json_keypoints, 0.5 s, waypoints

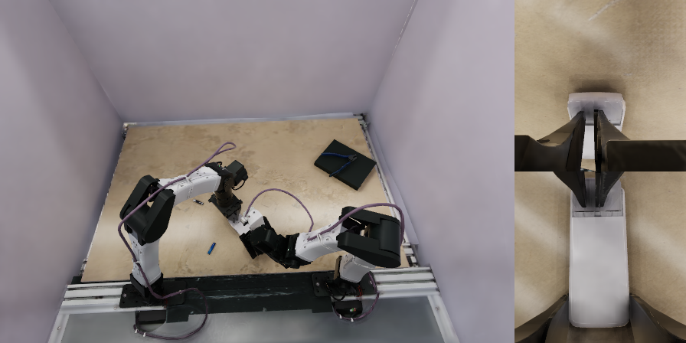R 166 -20 19, 63 51 -59, 63 -78 0, 54. L 242 49 28, 0 2 -100, 62 -78 -1, 12. Camera -182 -33 945, 56 -1 -83, -5 -100 -2
{"right": {"points": [90.4, -80.6, 89.9, 142.4, 8.8, 18.8, 188.7, -48.4, 18.8]}, "left": {"points": [242.2, 47.0, 148.3, 252.5, 36.4, 28.2, 232.4, 61.6, 28.5]}}

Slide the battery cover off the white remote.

{"right": {"points": [87.7, -83.5, 87.3, 148.9, -10.9, 12.0, 170.7, -36.8, 12.4]}, "left": {"points": [251.3, 50.8, 157.4, 262.0, 40.7, 37.3, 242.3, 65.4, 37.6]}}
